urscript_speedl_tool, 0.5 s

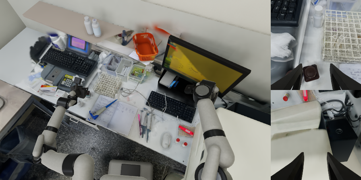R 372 722 314, 32 94 -13, 53 -6 85, 36. L -361 987 553, 25 62 74, 95 -2 -30, 43. Camera 1128, 1 88 48, 100 -1 0

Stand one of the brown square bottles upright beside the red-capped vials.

speedl(in_tool([0.000, 0.000, 0.000, 0.00, 0.00, 0.00]), a=5) # right
rq_move(152) # right
speedl(in_tool([-0.045, -0.087, -0.037, 0.20, -0.09, -0.14]), a=5) # left
rq_move(131) # left
